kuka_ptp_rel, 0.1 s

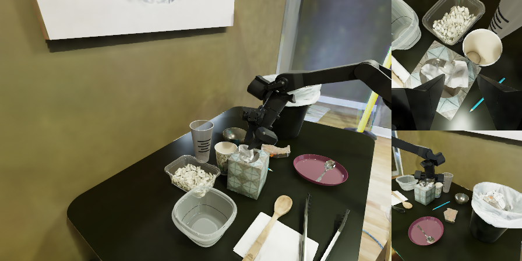R joints -4 132 115 -54 -21 -44, 525 28 161, 32 33 -89, 69 -72 -2, 51. Camera 216 605 545, 62 -63 -46, -72 -69 -3

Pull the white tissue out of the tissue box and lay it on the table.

PTP_REL {A1 0.07, A2 0.24, A3 0.01, A4 0.22, A5 0.01, A6 0.05}
GRIP(51.2)
